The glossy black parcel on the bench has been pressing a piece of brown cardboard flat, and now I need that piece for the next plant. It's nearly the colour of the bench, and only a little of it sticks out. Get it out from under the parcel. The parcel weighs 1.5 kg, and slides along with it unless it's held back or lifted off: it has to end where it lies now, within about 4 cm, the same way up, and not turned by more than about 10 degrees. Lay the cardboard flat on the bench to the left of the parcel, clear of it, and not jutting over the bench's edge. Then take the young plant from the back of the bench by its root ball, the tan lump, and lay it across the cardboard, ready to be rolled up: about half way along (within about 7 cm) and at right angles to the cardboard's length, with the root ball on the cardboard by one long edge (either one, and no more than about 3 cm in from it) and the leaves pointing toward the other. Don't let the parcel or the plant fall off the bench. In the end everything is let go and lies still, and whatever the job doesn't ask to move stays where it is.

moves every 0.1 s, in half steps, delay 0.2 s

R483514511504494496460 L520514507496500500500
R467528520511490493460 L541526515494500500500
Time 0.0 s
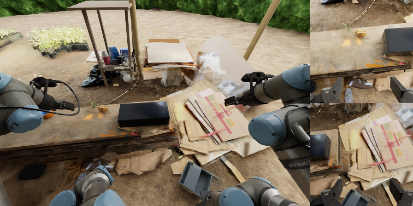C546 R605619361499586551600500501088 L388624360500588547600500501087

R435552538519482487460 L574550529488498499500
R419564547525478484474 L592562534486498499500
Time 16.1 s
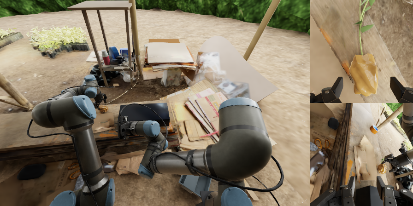C546 R443671363425553539494436576045 L382717449500600500540500592087

L498514498500500500460
L500504500500500500460
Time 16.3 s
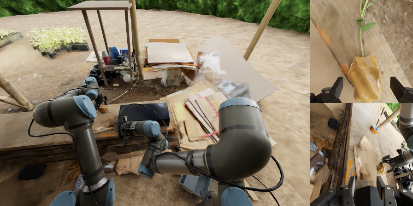C546 R443671363425553539494436576045 L382721448500600500540500592087

L500504500500500500460
L502498498498500500460
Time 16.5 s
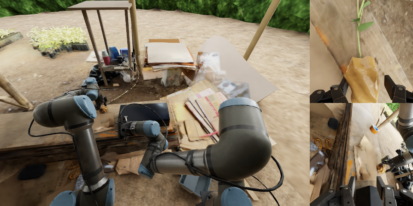C546 R443671364425553539494436576045 L382722449500600500540500592065

L500498498500500500460
L500498498500500500460
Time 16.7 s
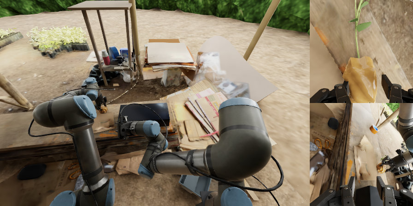C546 R443671364425553539494436576045 L382722449500600500540500592060

hold
hold
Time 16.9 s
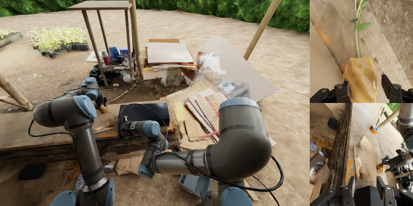C546 R443671364425553539494436576045 L382722448500600500540500592060

L500476500
L500452500
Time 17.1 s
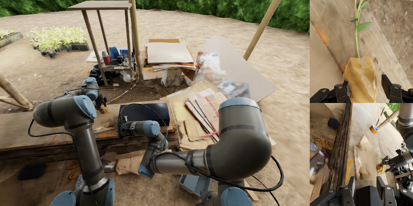C546 R443671364425553539494436576045 L382722448500600500540500592060

L493430491500490500490
L485426485500480500490
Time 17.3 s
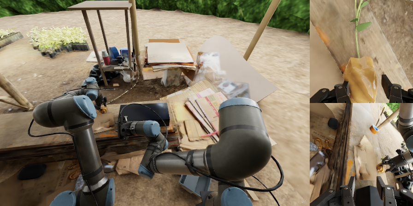C546 R443671364425553539494436576045 L382720448500600500540500592060

L479448479500456500490
L481472481500440500490
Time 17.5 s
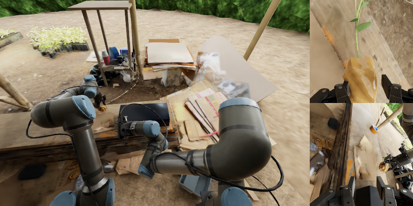C546 R443671364425553539494436576045 L382714447500600500537500593060

L480492477500426500490
L476494474502426500490
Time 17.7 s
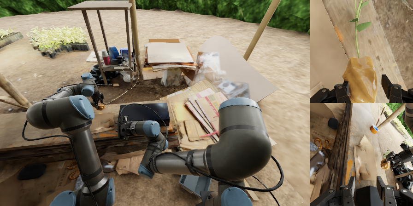C546 R443671364425553539494436576045 L380710445500600499524500597060

L472498470502424502490
L472500470500422502490
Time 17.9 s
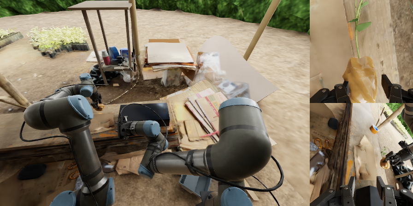C546 R443671364425553539494436576045 L378709443500600499501501600060

L472502468500422500490
L470502468500422500490
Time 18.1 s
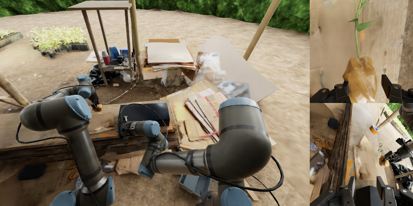C546 R443671364425553539494436576045 L375709440500600500478500597060

L470502468502422500490
L470500470500422500490
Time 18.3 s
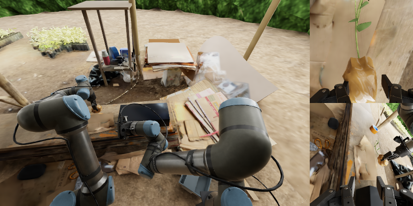C546 R443671364425553539494436576045 L373710438500600499454501589060

L470500468502422500490
L472502468500422500490
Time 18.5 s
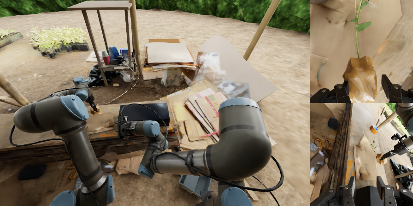C546 R443671364425553539494436576045 L370710435500600499434500575060

L472502466500422500490
L470502468500422500490
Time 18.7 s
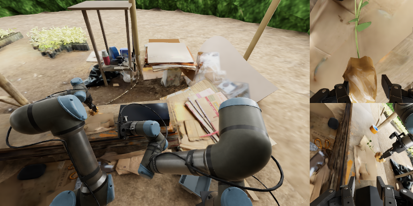C546 R443671364425553539494436576045 L368711432500600500418500557060

L472500470502428502490
L474502474502432502490
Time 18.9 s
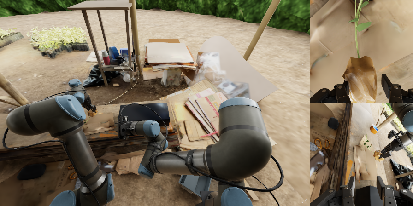C546 R443671364425553539494436576045 L365711429501600499406501535060

L481500481500450500490
L485500485500462500490
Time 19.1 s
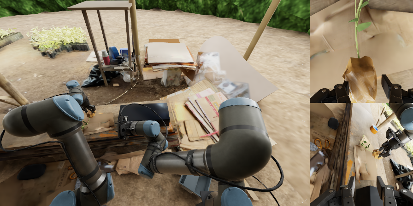C546 R443671364425553539494436576045 L363712426500600500401500513060

L492498493500484500490
L496498496500492500490
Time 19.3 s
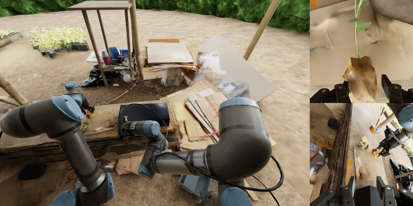C546 R443671364425553539494436576045 L361712424500600500400500497060

hold
hold
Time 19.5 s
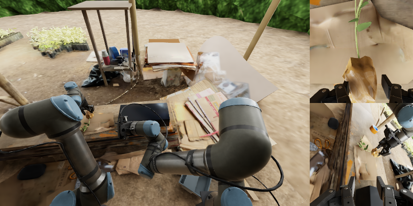C546 R443671364425553539494436576045 L361712423500600500400500492060

L500496502
L500496502
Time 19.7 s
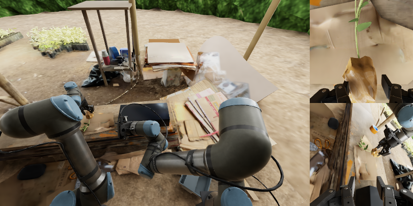C546 R443671364425553539494436576045 L361712423500600499400500492060

hold
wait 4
L502518498500504502490
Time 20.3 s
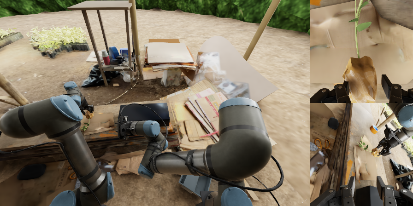C546 R443671364425553539494436576045 L360712423500600499400500492060

L504534498500506502490
L504548496500508500490
L504550494500508500490
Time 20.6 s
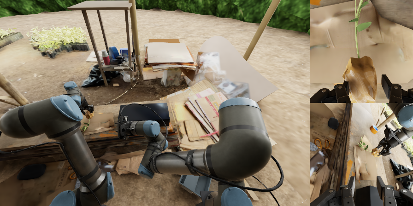C546 R443671364425553539494436576045 L361713424500600500400500493060

L504536494
L502522496
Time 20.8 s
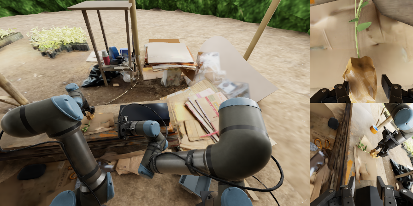C546 R443671364425553539494436576045 L361716424500600500400500495060

L502508498498500498527
L500506496498500498527
